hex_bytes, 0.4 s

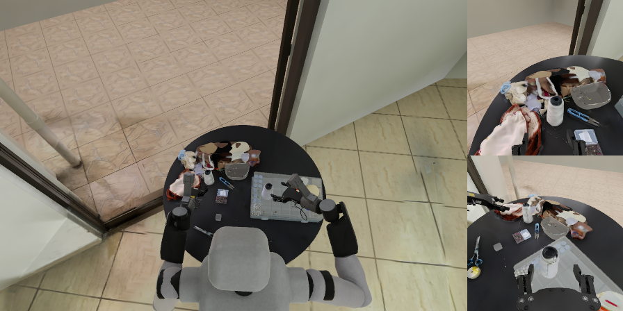R 196 1110 516, -62 53 57, 67 0 74, 70. L -186 1200 581, 13 55 82, 99 -1 -15, 70. Camera 1327, -1 85 53, 100 1 0

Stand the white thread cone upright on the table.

82A7C486083D7D77E4000800800800800800800000
